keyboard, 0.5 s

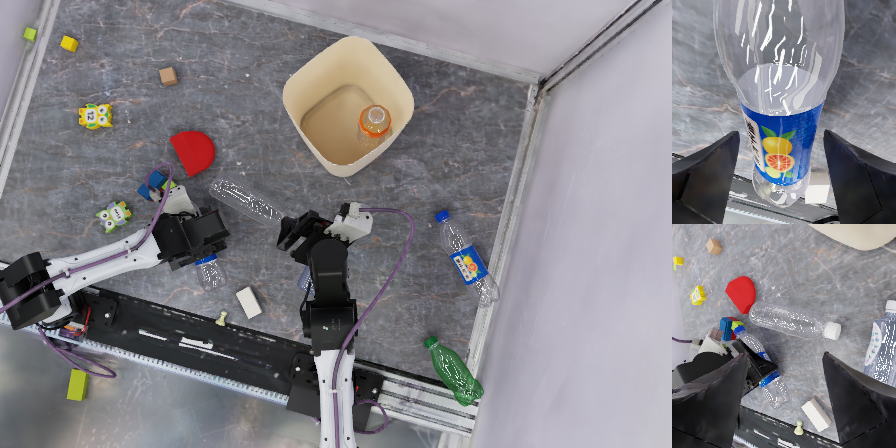R -63 1150 71, -19 61 77, 78 57 -26, 66. L -295 1346 28, -7 99 11, 92 2 39, 74. Camera 1382, 0 100 6, 100 0 0

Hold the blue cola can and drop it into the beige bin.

R> x1 L> a1 f4 x58
